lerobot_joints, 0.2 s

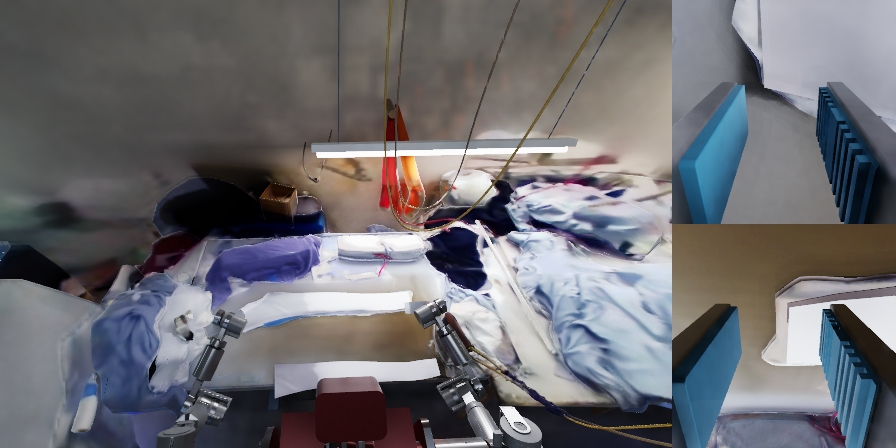R joints 141 -85 59 64 16 -82 24, 566 -351 70, 47 -1 -88, 0 100 -1, 33. L joints -114 -78 112 -93 -4 98 -48, 505 444 60, 31 17 -94, 47 -88 0, 28. Camera -69 24 1249, 70 -3 -71, -4 -100 0
{"right_j1.pos": 141.4, "right_j2.pos": -84.9, "right_j3.pos": 59.4, "right_j4.pos": 63.7, "right_j5.pos": 15.7, "right_j6.pos": -82.4, "right_j7.pos": 24.3, "right_grip.pos": 44, "left_j1.pos": -114.3, "left_j2.pos": -78.0, "left_j3.pos": 112.3, "left_j4.pos": -93.1, "left_j5.pos": -4.3, "left_j6.pos": 97.9, "left_j7.pos": -48.2, "left_grip.pos": 38}

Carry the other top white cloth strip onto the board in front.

{"right_j1.pos": 146.7, "right_j2.pos": -87.2, "right_j3.pos": 58.5, "right_j4.pos": 53.4, "right_j5.pos": 17.3, "right_j6.pos": -77.7, "right_j7.pos": 22.7, "right_grip.pos": 45, "left_j1.pos": -117.8, "left_j2.pos": -77.1, "left_j3.pos": 110.6, "left_j4.pos": -85.6, "left_j5.pos": -4.9, "left_j6.pos": 93.0, "left_j7.pos": -47.8, "left_grip.pos": 38}
